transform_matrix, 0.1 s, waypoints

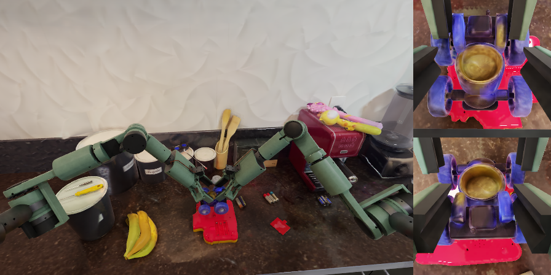R 599 -45 149, 1 64 -77, 100 -2 0, 47. L 598 -12 149, 1 -64 -76, -100 0 -2, 63. Base. Camera 98 -2 690, 85 0 -53, -1 -100 -1
right matrix: 0.014 1.000 0.013 0.599 0.766 -0.019 0.642 -0.045 0.642 0.001 -0.766 0.149; gripper: 0.047
left matrix: -0.007 -1.000 0.015 0.598 -0.765 -0.004 -0.644 -0.012 0.644 -0.016 -0.765 0.149; gripper: 0.063
base: 0.000 0.000 0.000

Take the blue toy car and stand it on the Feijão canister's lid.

right matrix: 0.020 1.000 0.018 0.600 0.772 -0.027 0.636 -0.046 0.636 0.001 -0.772 0.149; gripper: 0.003
left matrix: -0.006 -1.000 -0.003 0.598 -0.764 0.007 -0.645 -0.017 0.645 -0.002 -0.764 0.135; gripper: 0.062
base: 0.000 0.000 -0.001
